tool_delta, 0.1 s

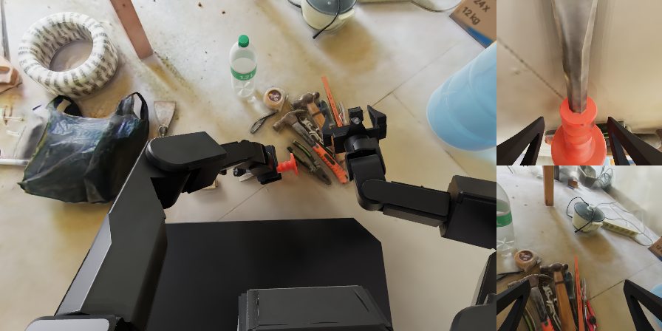R 272 658 296, -1 37 93, 94 -31 13, 99. L 114 912 214, 45 89 1, -18 8 98, 65. Camera 951, 3 97 24, 100 -3 0

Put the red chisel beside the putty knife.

R500500500500500500500 L499502508499500500501
